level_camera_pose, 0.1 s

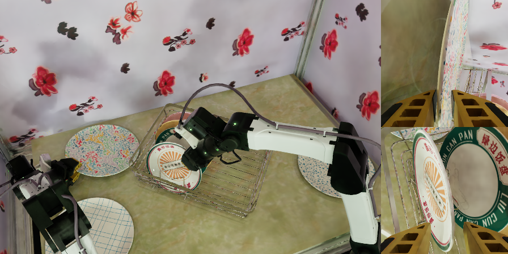R 6 800 624, -41 83 38, 61 -6 79, 33. L -363 924 679, 50 41 76, 23 -91 35, 16. Camera 964, 0 73 68, 100 0 0
R501700406459583538561494579033 L409731420550541576523409535016

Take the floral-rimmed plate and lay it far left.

R500701408458582538561495579021 L408733416549543576522410537015
